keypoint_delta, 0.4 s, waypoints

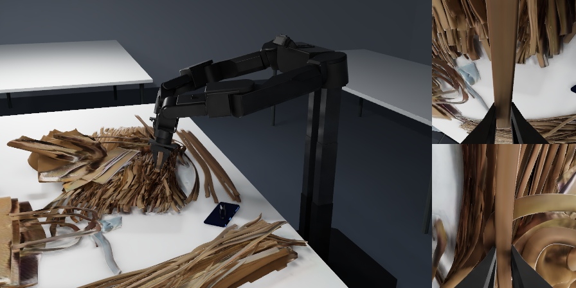R -251 700 1972, -19 96 -22, -94 -25 -24, 16. L -208 667 1585, -22 95 -21, 97 22 0, 16. Camera 839, 0 34 94, 100 0 0

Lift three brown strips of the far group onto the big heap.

R494514497485497498515505507 L497516499487496498517503498
